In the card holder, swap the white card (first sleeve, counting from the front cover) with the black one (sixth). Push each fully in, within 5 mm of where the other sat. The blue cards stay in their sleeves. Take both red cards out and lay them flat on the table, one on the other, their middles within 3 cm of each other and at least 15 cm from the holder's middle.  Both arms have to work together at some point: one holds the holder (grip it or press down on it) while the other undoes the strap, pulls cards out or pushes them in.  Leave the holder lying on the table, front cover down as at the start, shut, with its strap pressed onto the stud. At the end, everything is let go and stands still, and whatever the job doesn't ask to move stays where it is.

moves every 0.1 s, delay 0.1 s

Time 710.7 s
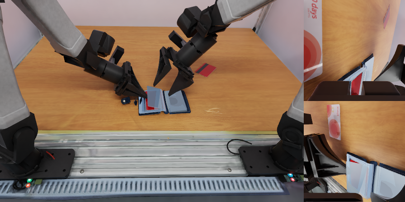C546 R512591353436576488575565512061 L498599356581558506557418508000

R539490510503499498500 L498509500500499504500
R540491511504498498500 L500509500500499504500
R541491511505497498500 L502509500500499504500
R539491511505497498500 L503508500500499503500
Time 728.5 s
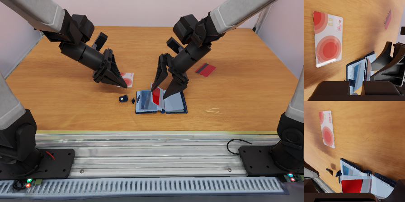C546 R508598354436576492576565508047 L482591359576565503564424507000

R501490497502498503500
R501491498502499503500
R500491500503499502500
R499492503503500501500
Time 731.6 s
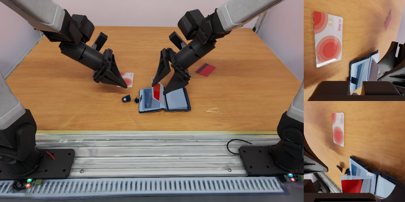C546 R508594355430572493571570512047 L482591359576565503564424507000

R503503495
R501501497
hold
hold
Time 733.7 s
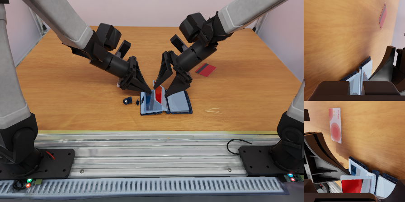C546 R509595353430571491570570511047 L502597359580559502559420503000

L497516494497499502500
L497517493497499502500
L497514493497499502500
L496511493497499502500
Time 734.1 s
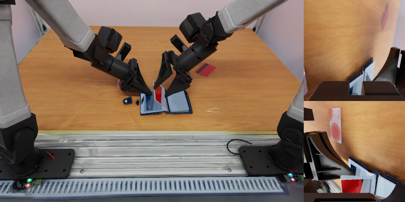C546 R509595353430571491570570511047 L502599359581559503559419503000

L496511492497499503500
L496511492498500503500
L496511493498500503500
L496511493498500503500
L496510493498499503500
L496510493497499503500
L496509494497500503500
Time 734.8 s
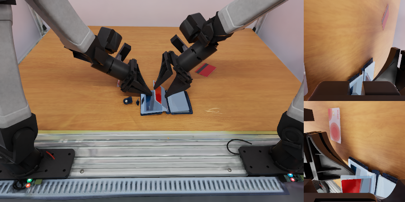C546 R510595353430571491570570511047 L502599359581559503559419503000

R499498501 L497508495
R499498501 L497507495
R499498501 L497507495
R499498501 L497507495
R499499501 L498506496
R499498501 L498506496
R499499501 L498506496
R499499501 L498506496
R499498501 L498506496
R499499501 L498506496
R499499501 L498507496
R499499501 L498506496
R499499501 L498504497500500501500
R499499501 L498502497
R499499501 L498501497500500501500
R499499501 L498499498501500501500
L493494498
R499499501 L487490497500500501500
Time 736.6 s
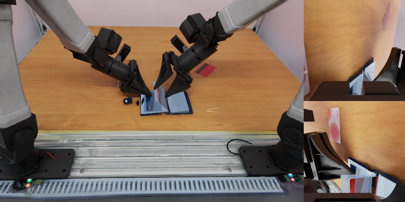C546 R510595353430571491570570511047 L502600358580559503559420505000

R499499501 L483485499500500501500
L482481503
R498501501500501496500 L476478508505501499500
R497502501501501491500 L472475513507501499500
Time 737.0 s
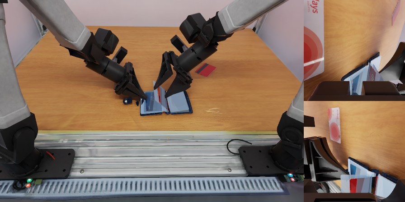C546 R510595353430571491570570511047 L497600354577564497564424512000

R498505501501502488500 L473471518511501498500
R499509499501502487500 L479467522514502496500
R501511499500503487500 L485466525516502495500
R501512499500503484500 L494468526516502494500
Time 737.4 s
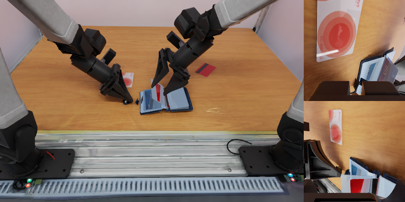C546 R508594354436576493576564512047 L486600351572569493569429517000

R501514499500502481500 L500470526515502493500
R500516500500502479500 L504472525514501493500
R501520500499502477500 L504473524513500493500
R503524500499503476500 L504473524512499493500
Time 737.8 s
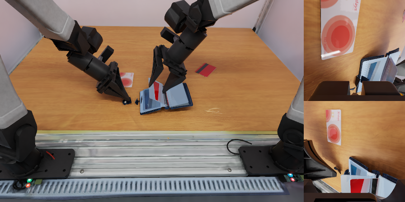C546 R507592354448585494584552514047 L484599352572569493569429513000

R504525500500503475500 L504473524512499493500
R505524501500503475500 L505476521510500493500
R505524501500503475500 L504484512506500495500
R506523501501502477500 L502493503502501497500
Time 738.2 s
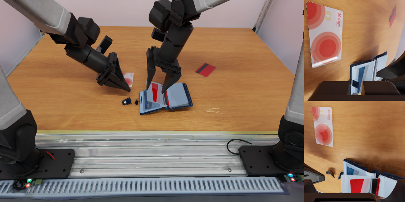C546 R505593353467594495593534514047 L485593357575566500566425506000

R506523501501502478500 L500498499
R507523501501502479500
R507523501501502480500
R508523500500502478500
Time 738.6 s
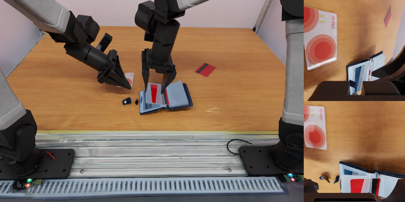C546 R505594354483599496598517514047 L485592358576565501564424505000

R508523500500502476500
R507522500501502482500
R507521500501501488500
R509518499500501491500
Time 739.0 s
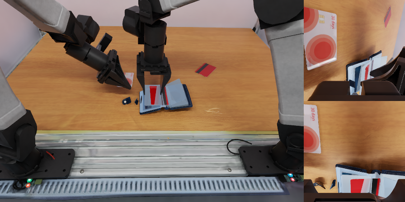C546 R504596354498600497599503513047 L485592358576564501564424505000

R509517498499501492500
R509517497498501492500
R509517497498501492500
R507515497498500494500
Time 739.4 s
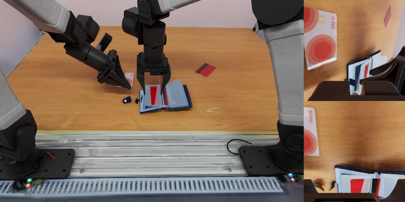C546 R505597354500600498599500512047 L485592358576564501564424505000

R505508497499500496500
R503503498
R502501498
R501501498
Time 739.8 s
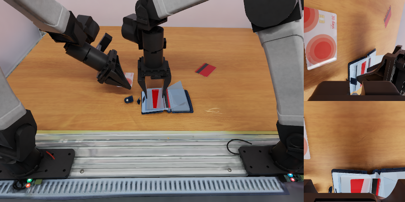C546 R506599354505600498599496512047 L485592358576565501564424505000

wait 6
R501501499499500500508
hold
hold
hold
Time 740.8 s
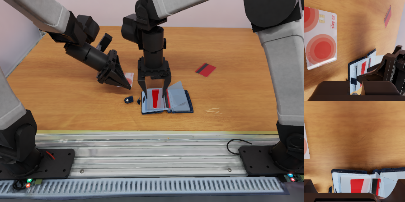C546 R506599354505600498599495512047 L485592358576565501564424505000

hold
R501501499500500500514
hold
R501501500500500500496
R501501500500500500490
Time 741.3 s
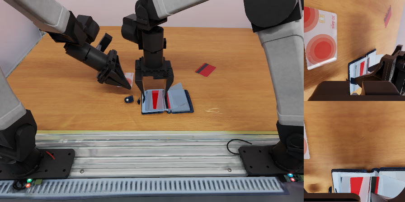C546 R506599354505600498599495512057 L485592358576565501564424505000

hold
hold
R501500500500500500495
hold
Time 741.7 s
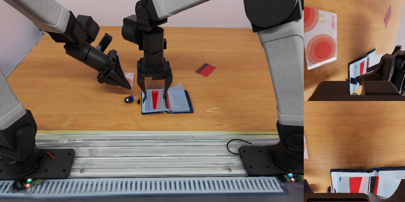C546 R506600354505600497599495512053 L485592358576565501564424505000

hold
hold
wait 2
R500499500500500500506
R500499500500500500506
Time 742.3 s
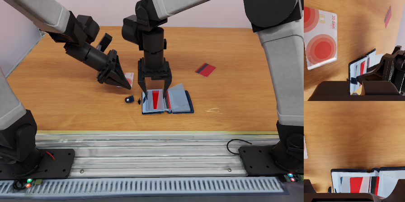C546 R506600353506600497599495512050 L485592358576565501565424505000

hold
hold
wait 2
R499493501
R499487501
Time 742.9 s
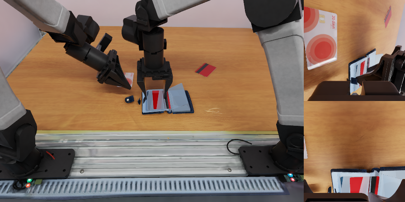C546 R506600353506600497599495512055 L485592358576565501565424505000

R504480502500500507500
R507473506502500514500
R513466505501499519495
R515462507502499522495
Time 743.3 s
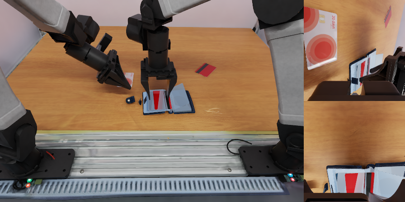C546 R510597352503600495599498511054 L485592358576565501565424505000

R507471505501498517500
R501481500501497511500
R496490499500497507500
R496493498501497505500
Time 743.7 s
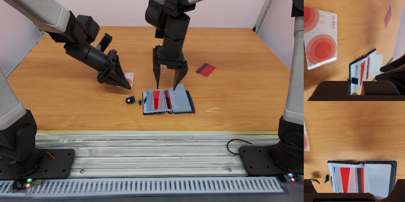C546 R514591354489599495599511510048 L485592358576565501565424505000

R495491501502498505500
R496491501502498504500
R497491502502499503500
R497493502502499502500
